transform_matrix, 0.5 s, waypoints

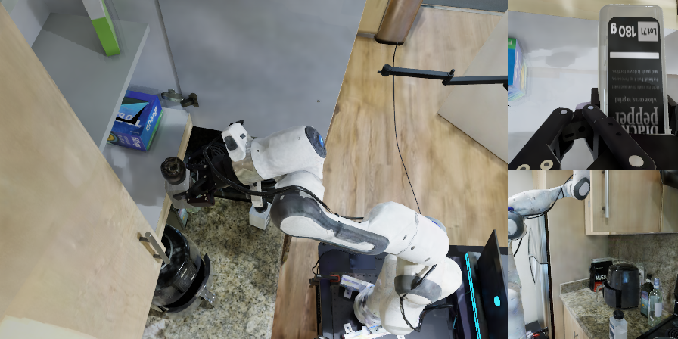R 636 -131 761, 86 7 -50, -8 100 0, 55. Camera 448 263 1602, 1 -46 -89, -100 -3 0
matrix: -0.502 -0.078 0.861 0.636 -0.036 0.997 0.070 -0.131 -0.864 0.004 -0.504 0.761; gripper: 0.055

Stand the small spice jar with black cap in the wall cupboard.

matrix: -0.481 -0.078 0.873 0.714 -0.035 0.997 0.070 -0.123 -0.876 0.003 -0.482 0.758; gripper: 0.014
